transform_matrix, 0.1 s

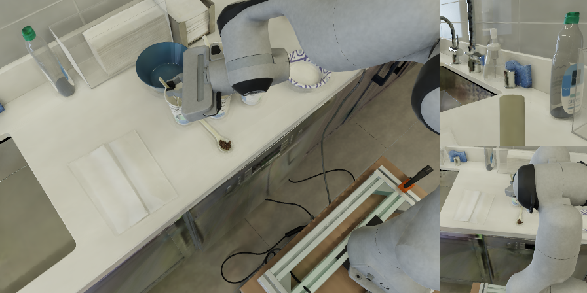R 615 177 148, 59 76 -28, 78 -62 -1, 10. Camera 173 396 780, 34 -29 -89, -64 -77 1
matrix: 0.181 0.785 0.593 0.615 0.210 -0.620 0.756 0.177 0.961 -0.012 -0.278 0.148; gripper: 0.010

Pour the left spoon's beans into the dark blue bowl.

matrix: 0.179 0.768 0.615 0.621 0.213 -0.641 0.738 0.172 0.960 -0.001 -0.279 0.136; gripper: 0.006
